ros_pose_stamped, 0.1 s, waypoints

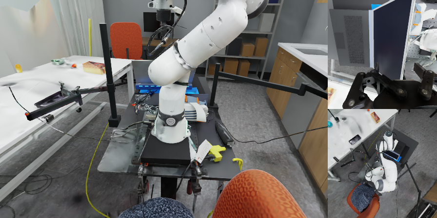R 58 -377 373, 1 -4 -100, -11 99 -4, 88. Camera 2 737 563, 4 -87 -48, -100 -5 1
pose: {position: {x: 0.0580, y: -0.3770, z: 0.3731}, orientation: {x: -0.057, y: 0.998, z: -0.021, w: 0.003}}
gripper: {position: 0.0879}

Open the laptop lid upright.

pose: {position: {x: 0.0479, y: -0.3620, z: 0.3609}, orientation: {x: -0.037, y: 0.999, z: -0.003, w: 0.002}}
gripper: {position: 0.0878}
